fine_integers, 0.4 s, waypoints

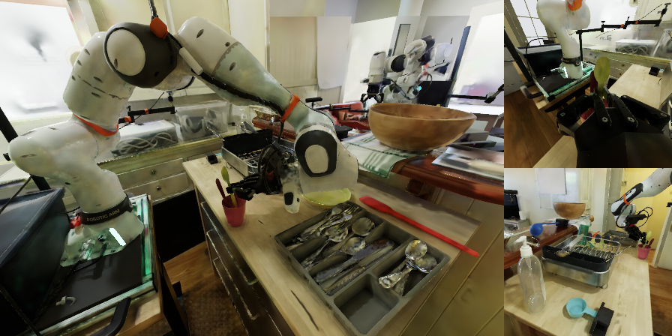R 356 -184 121, -66 70 -28, 73 68 -2, 15. Camera 182 -650 426, 42 79 -44, 87 -49 -5
35613,-18367,12101,-7692,-17239,-5466,1500

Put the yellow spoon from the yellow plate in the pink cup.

36113,-18689,10768,-7670,-17518,-5615,346
